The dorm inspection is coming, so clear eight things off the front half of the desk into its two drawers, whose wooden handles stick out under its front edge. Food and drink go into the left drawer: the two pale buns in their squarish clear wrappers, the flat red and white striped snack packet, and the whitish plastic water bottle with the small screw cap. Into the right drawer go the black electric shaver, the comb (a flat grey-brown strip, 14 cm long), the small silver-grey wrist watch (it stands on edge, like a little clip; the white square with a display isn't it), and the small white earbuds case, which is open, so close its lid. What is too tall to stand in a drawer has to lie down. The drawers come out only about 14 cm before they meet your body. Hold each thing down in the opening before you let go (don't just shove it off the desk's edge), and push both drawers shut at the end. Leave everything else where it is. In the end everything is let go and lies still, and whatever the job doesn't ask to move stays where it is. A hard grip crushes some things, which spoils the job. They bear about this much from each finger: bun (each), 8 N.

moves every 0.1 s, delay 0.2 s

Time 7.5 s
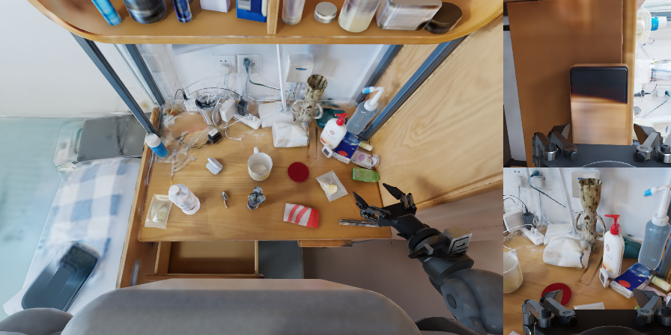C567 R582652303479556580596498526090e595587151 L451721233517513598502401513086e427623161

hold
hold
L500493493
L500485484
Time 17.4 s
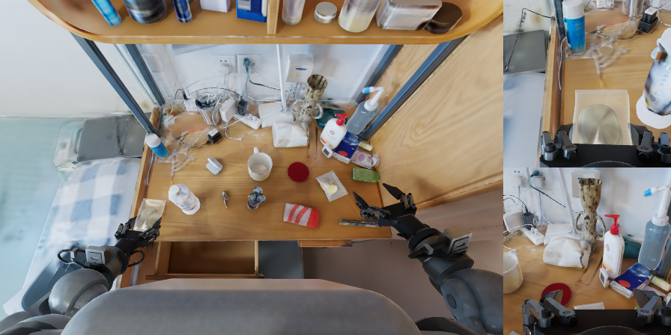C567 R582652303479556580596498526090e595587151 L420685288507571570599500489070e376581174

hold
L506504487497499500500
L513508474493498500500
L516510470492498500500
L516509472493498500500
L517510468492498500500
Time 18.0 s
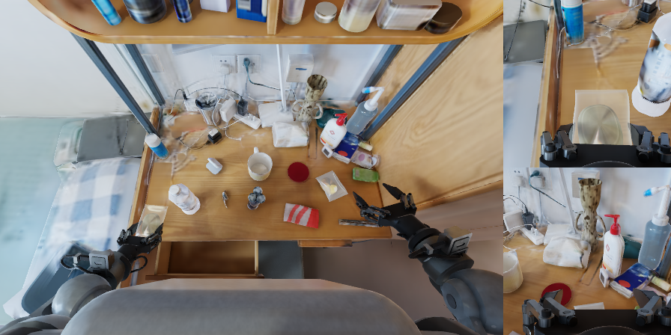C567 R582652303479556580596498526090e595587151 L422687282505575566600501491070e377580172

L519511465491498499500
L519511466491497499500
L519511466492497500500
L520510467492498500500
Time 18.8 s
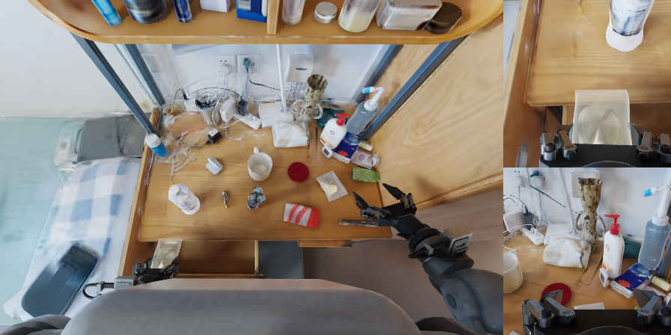C567 R582652303479556580596498526090e595587151 L435696255500588547600501499070e383584166

L506525498492499500500
L501527507493499500500
L502526511494500500500e494532523
L500527511494500500500e489530529
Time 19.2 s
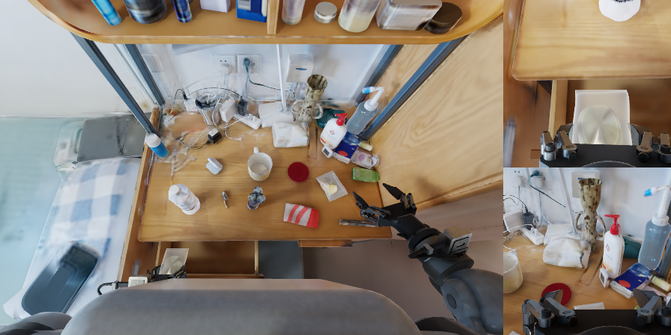C567 R582652303479556580596498526090e595587151 L438704252500593538600500500070e386591166

L500527511494501500500
L500527511497501500500
L500526513e494519523
L500526513502500500500e490515525
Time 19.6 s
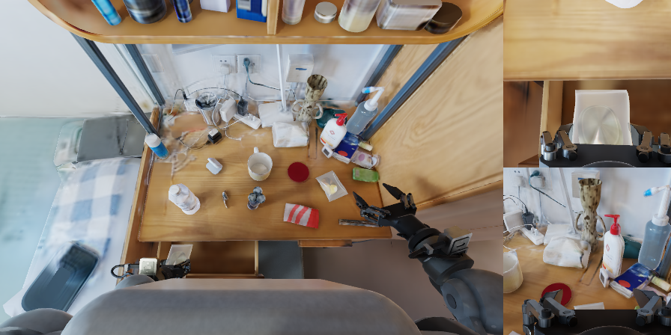C567 R582652303479556580596498526090e595587151 L439714257500595531600500500070e385603174

L498524515504501501500
L500525513505501500500
L501525515506500500500
L500525517506500500500e504516512
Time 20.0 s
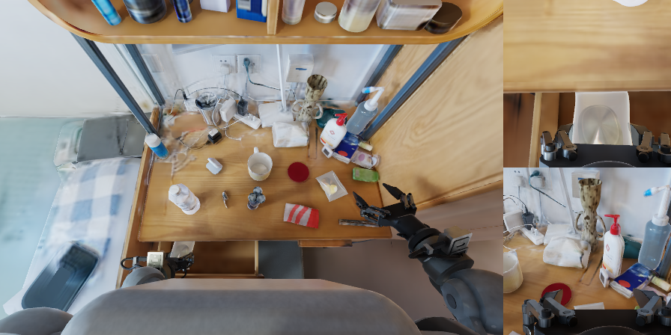C567 R582652303479556580596498526090e595587151 L439723263500594535600500500070e384610181

L501524519506500500500e504516513
L499523520507500501500
L500523519507500500500
L500524518507500500500
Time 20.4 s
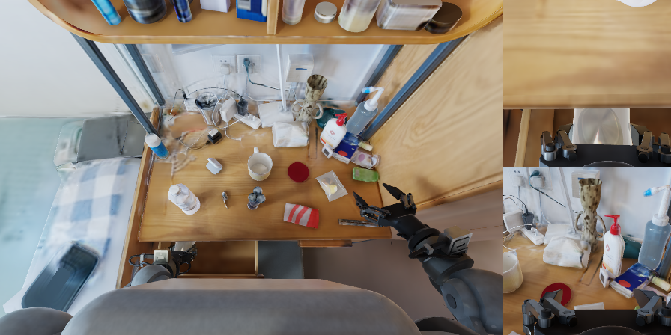C567 R582652303479556580596498526090e595587151 L439732272500590545600500500070e387616185

L499524519507500501500
L500522516505500500500
L500520514505500500500
L499513509503500500500
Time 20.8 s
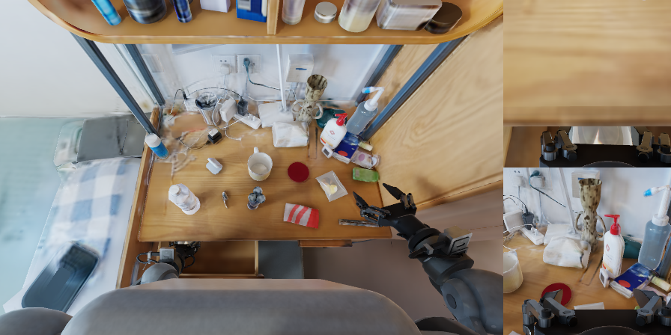C567 R582652303479556580596498526090e595587151 L439740280500584554600500500070e391622187

L501508501
L501503500500500500511
L501502500500500500511
L501502499499501500509
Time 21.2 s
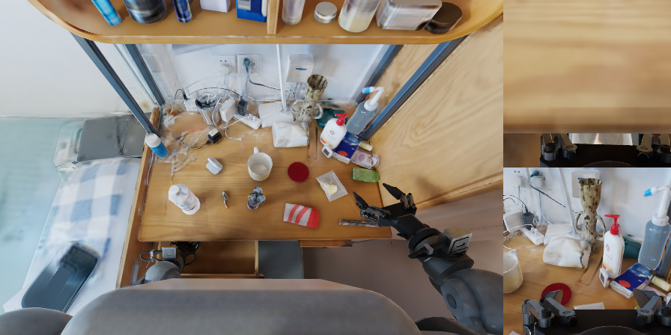C567 R582652303479556580596498526090e595587151 L438744283500582557600500500071e394626189

hold
hold
hold
hold
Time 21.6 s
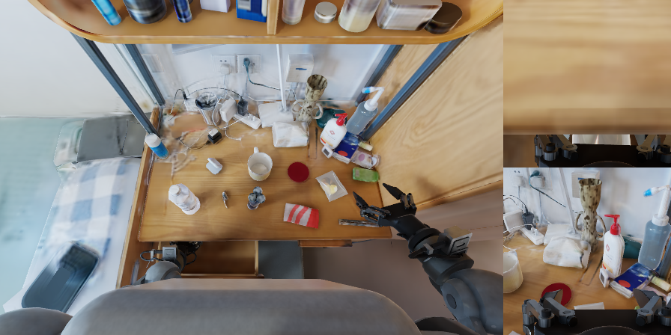C567 R582652303479556580596498526090e595587151 L439744283500582557600500500080e393625188

L500492493
L500484487498500500500
L501470475494500500500
L501458469492500500500
L502451469491500499509
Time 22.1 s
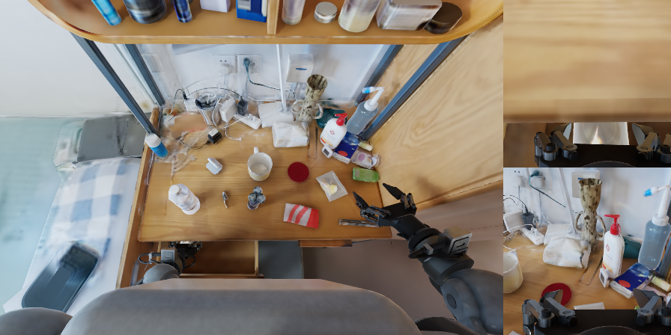C567 R582652303479556580596498526090e595587151 L438741278500584554600500500080e391622187

L502450471491500499509
L499445481495500500507e481463491
L498443486497500499500e479460494
L496442490497500499500
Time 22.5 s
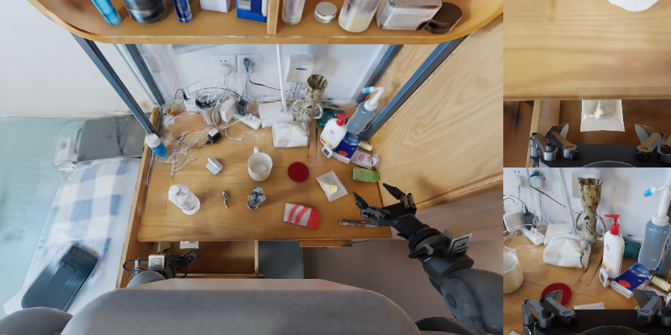C567 R582652303479556580596498526090e595587151 L437723266499590543600501500088e382608183

L495441492
L496445494498501500500
L496449493497500499500
L498469498
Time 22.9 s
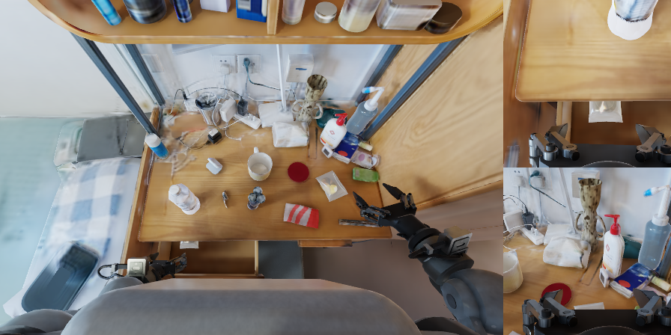C567 R582652303479556580596498526090e595587151 L435701261499592538600500500089e373591183

L501488501e494489507
Le497498505
hold
hold
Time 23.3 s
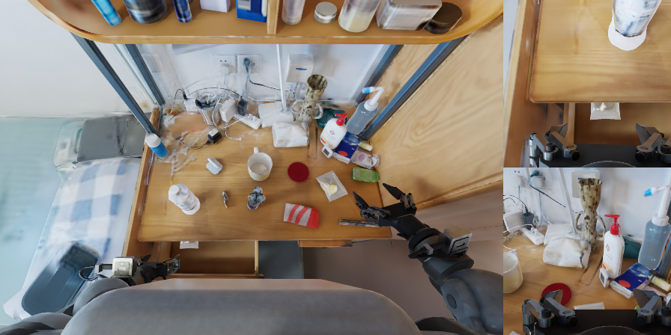C567 R582652303479556580596498526090e595587151 L434691260500593536600500500089e369581187

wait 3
R500505497499501502500e499501499
R501518490496503509500e495503498
R502535480493507518500e489507496
R502549472491511526500e483510494
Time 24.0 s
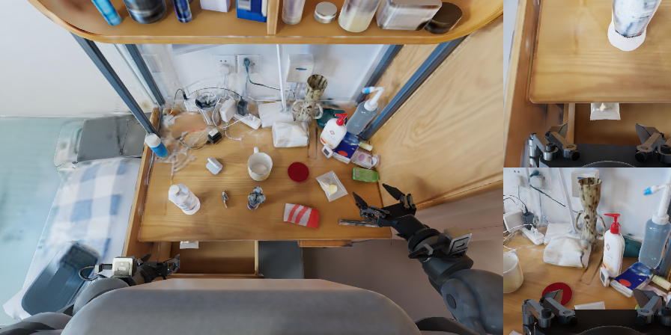C567 R581654302478556580597502526090e595588151 L434691260500593537600500500089e369581187

R498557464490514533500e478513493
R494559459490516538500e474516493
R491557457492519540500e471517493
R489554457494522541500e469517494
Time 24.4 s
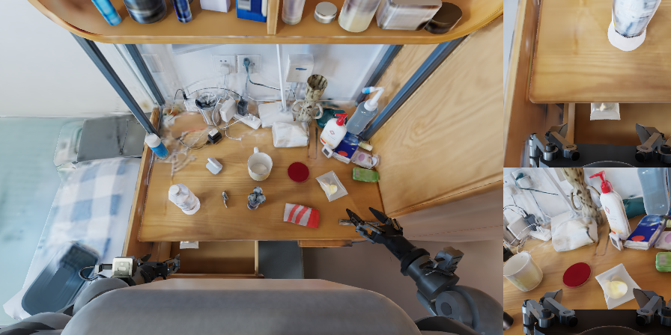C567 R579672290466554577590542509090e588591149 L434691260500593536600500500089e368581187

R488549457496524540500e468517495
R489545459497525537500e468516496
R491541460498525533500e469515497
R492536463499524528500e472513499
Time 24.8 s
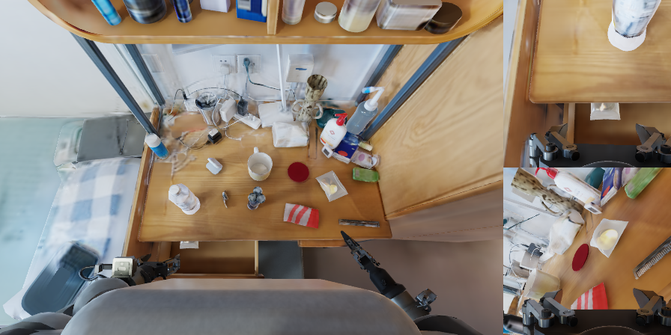C567 R574691273464538585551584484090e577597147 L434691260500593536600500500089e368581187

R493531467500521522500e477511500
R493524474500515515500e482509500
R496516483499509508500e489506500
R498507494500504503500e495502500
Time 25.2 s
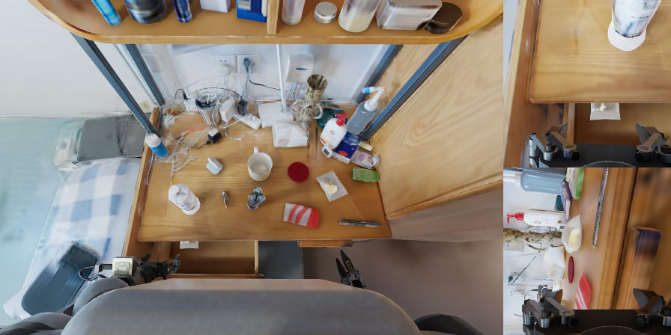C567 R571703260479528594511596474090e568602146 L434691260500593536600500500089e368581187

hold
hold
hold
hold
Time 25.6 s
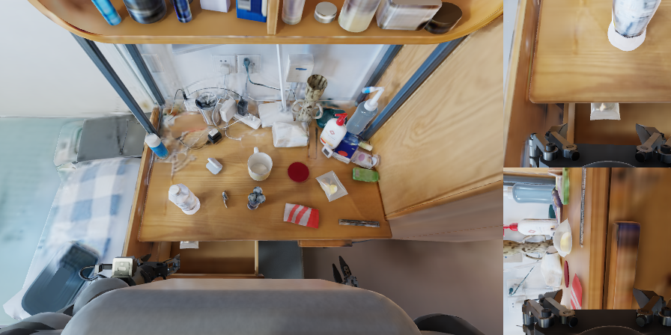C567 R571706257483527595505596473090e565604147 L434691260500593536600500500089e368581187

R500514504505500502493
R500528507510500503493
R500528507507500501486e520536526
R501526514507500501486e521534529
R498527519508498502489
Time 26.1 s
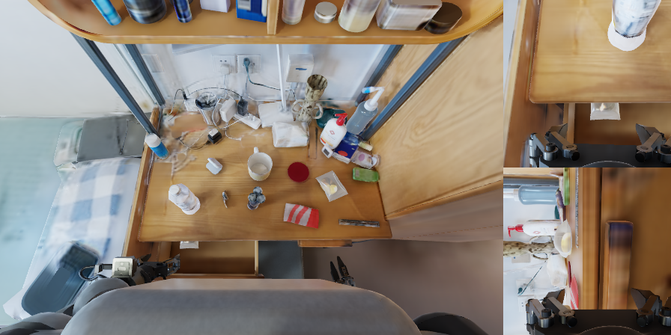C567 R571713259485518597502598483081e567615154 L434691260500593536600500500089e368581187

R500522527505499501495
R500510531
R500503522
R500499515e510503506
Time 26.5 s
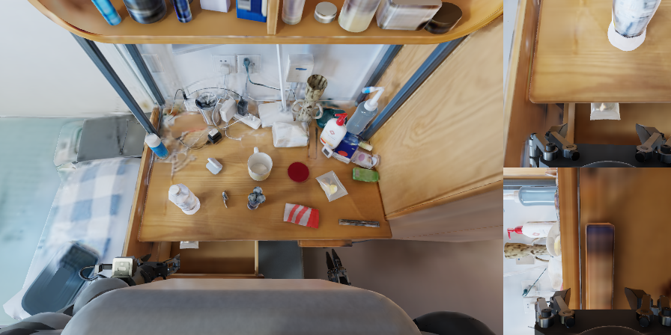C567 R571720266483510598501599489070e571625163 L434691260500593536600500500089e368581187

R501500507e509500503
R499500503
R500500501500499500493
R499500500500500500493
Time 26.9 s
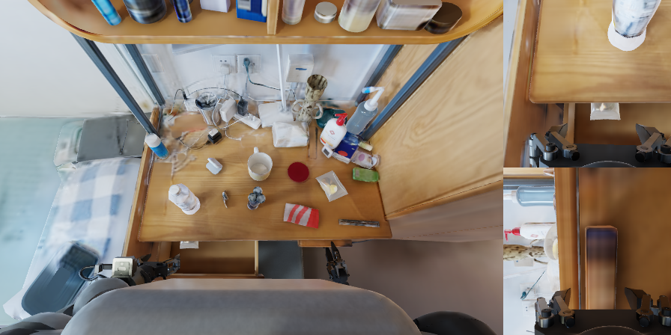C567 R571720271483510598501599490070e573627165 L434691260500593536600500500089e368581187

R499500500500500500486
R499500500500500500486
R500500500500500500486
R500500500500500500486
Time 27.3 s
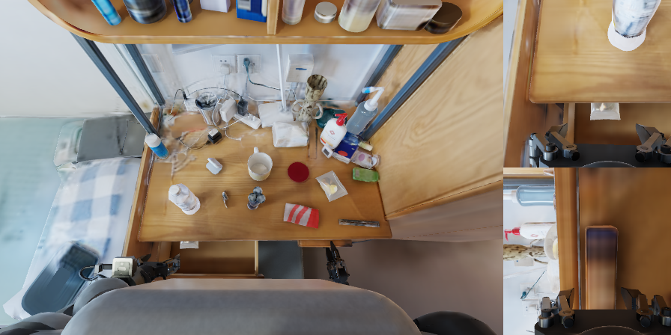C567 R571720271483510598501599490058e573627165 L434691260500593536600500500089e368581187

R500500500500500500486
R500500500500500500486
R500499501500500500486
R500498501501500500486
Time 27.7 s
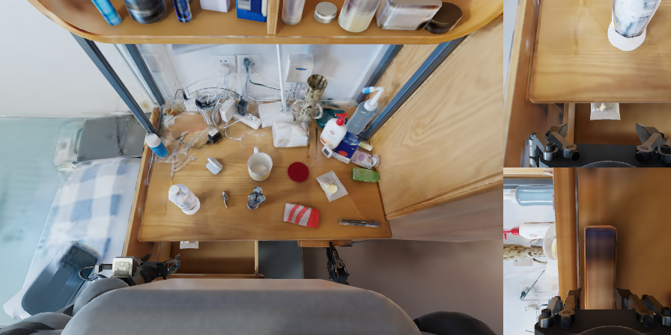C567 R571721271483511598501599489040e573627165 L434691260500593536600500500089e368581187

R500497501501500500486
R500497501501500500493
R500497501501500500493
R500498487500500500493
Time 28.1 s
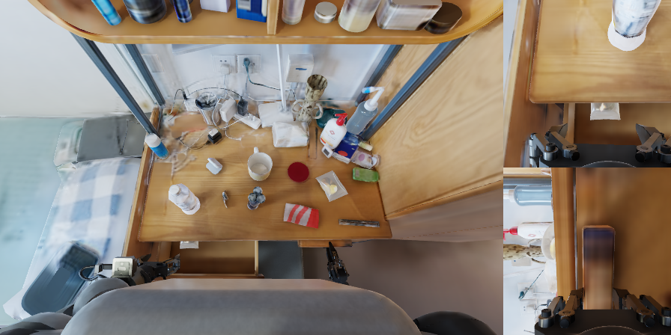C567 R571721270483511598501599489037e573627165 L434691260500593536600500500089e368581187

R500498472499500500490
R500498461498500500490
R500498459497500500490
R500498475
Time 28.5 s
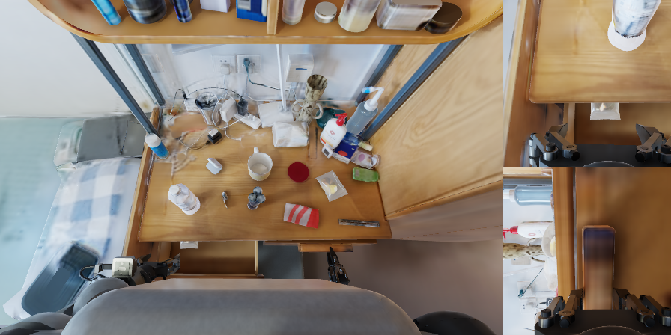C567 R571721264483512598501599488037e573625163 L434691260500593536600500500089e368581187

R500498474498500500490
R500498470
R500498474
R500498473498500499490
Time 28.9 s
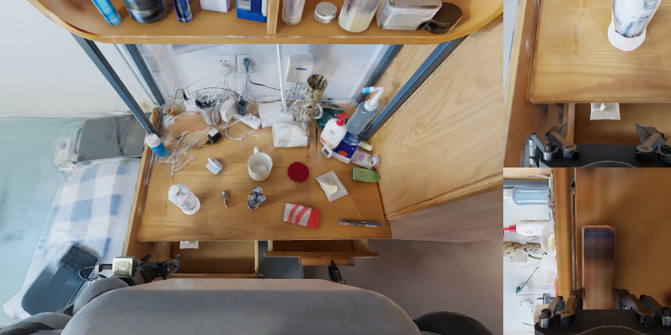C567 R571721253483516597501599484038e573620159 L434691260500593536600500500089e368581187

R500498470
R500498474
R500498473498500500490
R500498469498500500490
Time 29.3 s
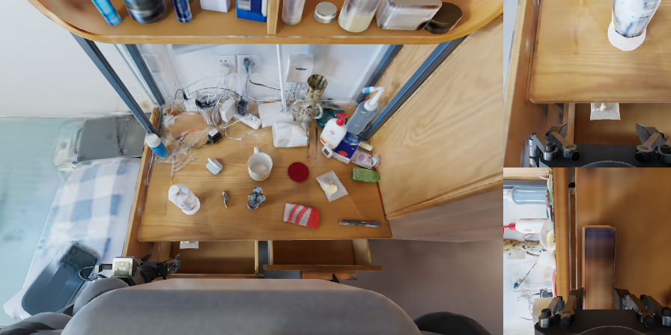C567 R571722242483518597502598482038e573617156 L434691260500593536600500500089e368581187

R500498468
R501498476
R501498486
R500498488
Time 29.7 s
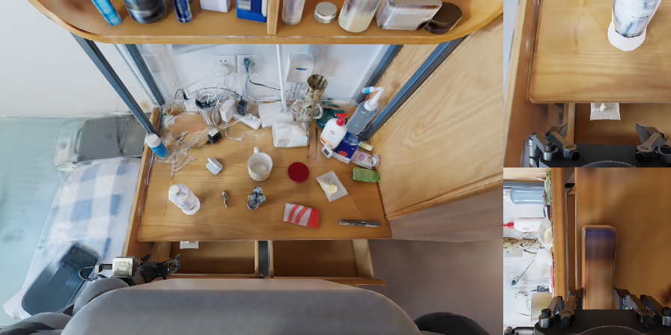C567 R571722232483520596502598480038e572615155 L434691260500593536600500500089e368581187

R500498492
R500498496
R500498498500500500518
R501498498500500500518
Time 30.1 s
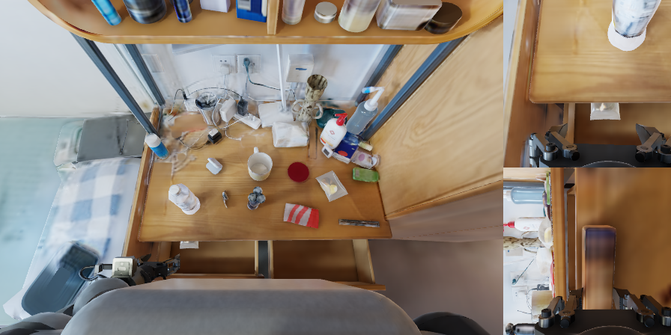C567 R571722229483520596502598480038e572615155 L434691260500593536600500500089e368581187

R501499498499500500514
R501504497
R501504497
R501503499
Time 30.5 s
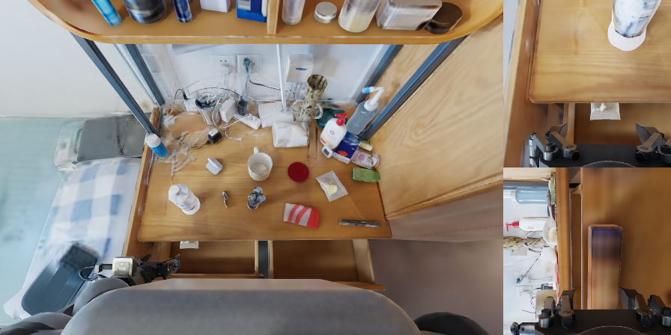C567 R570720229483519597502598481055e572614154 L434691260500593536600500500089e368581187

R501502499
R501492490500500500493
R500482481500500500493
R500476483497497492487
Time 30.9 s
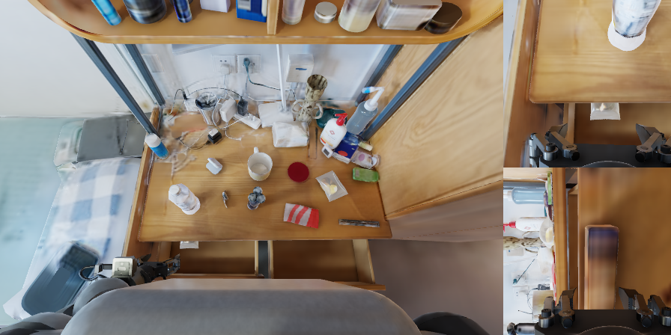C567 R570720228483520596502598480054e572613153 L434691260500593536600500500089e368581187

R500471491496494485490
R500470496496493486494
R500473497496493488500e517456488
R500484498498496493500e514474495
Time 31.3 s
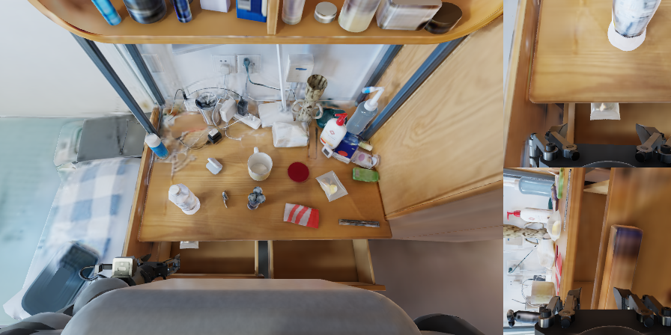C567 R571712224481526595516596477042e574601147 L434691260500593536600500500089e368581187

R498493498
R497499499
R498499500
hold
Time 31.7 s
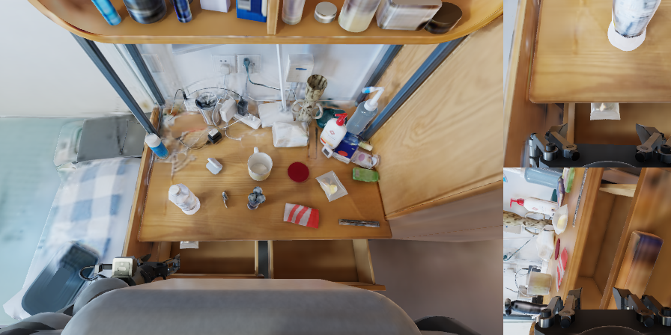C567 R571706223479530593525594475041e577592145 L434691260500593536600500500089e368581187

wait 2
R499499504501498500500e503500501
R497495514502492498500e511500504
R494489529504484496500e522500508
R492483542506477494500e532500513
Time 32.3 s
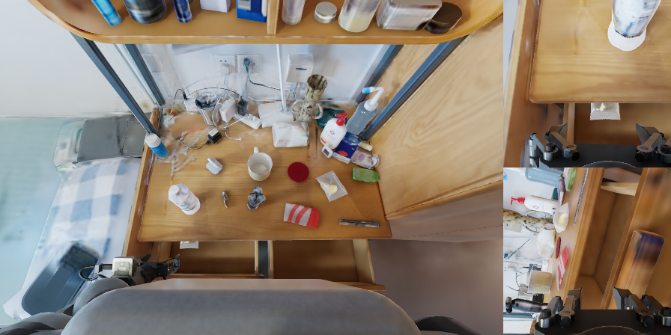C567 R570706224477530593526594476041e579591145 L434691260500593536600500500089e368581187

R488479549507470491500e541500518
R484476552508465487500e547498524
R481475551510461484500e551497529
R478475546511458481500e553496535
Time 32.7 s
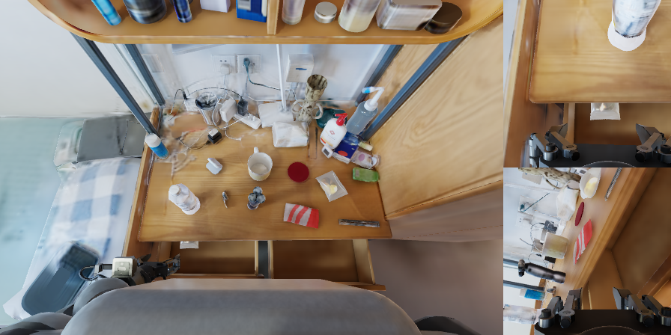C567 R565700238449528581541591494041e591591150 L434691260500593536600500500089e368581187

R479477542513456477500e553494541
R481479537515456474500e552491545
R485482535517458473500e548489548
R488482534519460473500e543488550
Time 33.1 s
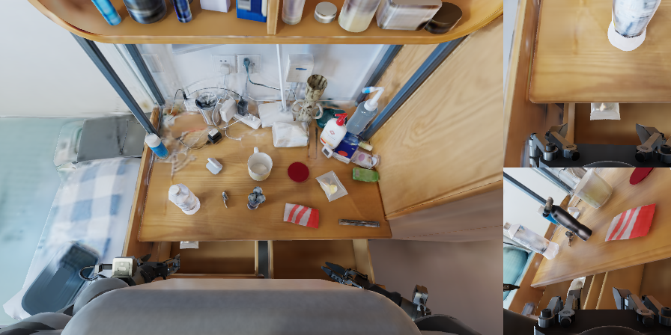C567 R556693254420540545557574536041e611589164 L434691260500593536600500500089e368581187

R491483534520463474500e537488549
R492482535521467476500e531487547
R492482533520472479500e525488543
R492483528517477483500e519489536
